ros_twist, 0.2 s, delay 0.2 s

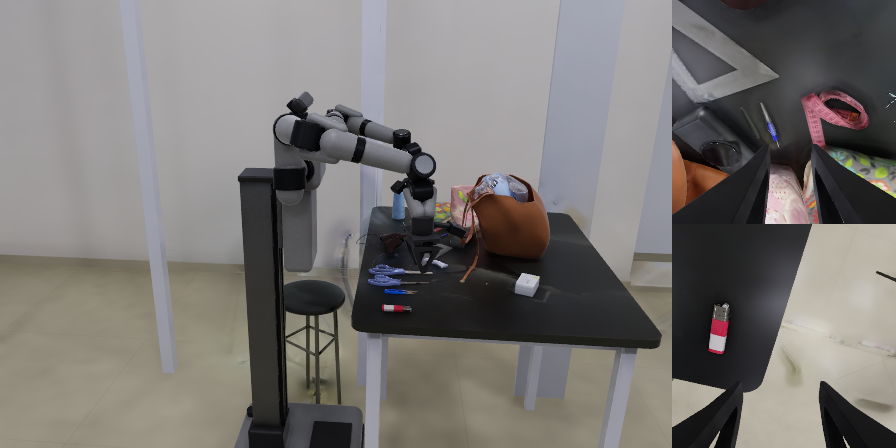R 396 -401 179, 1 1 -100, 26 -97 -1, 48. L 429 234 139, 14 10 -99, -57 82 0, 26. Base. Camera 302 -1802 796, -8 94 -34, 100 9 0

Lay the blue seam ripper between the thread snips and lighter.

right_twist: {linear: {x: 0.000, y: 0.000, z: 0.000}, angular: {x: 0.00, y: 0.00, z: 0.00}}
right_gripper: {position: 0.050}
left_twist: {linear: {x: 0.172, y: 0.083, z: -0.096}, angular: {x: -0.01, y: -0.11, z: 0.34}}
left_gripper: {position: 0.026}
cmd_vel: {linear: {x: 0.000, y: 0.000}, angular: {z: 0.00}}
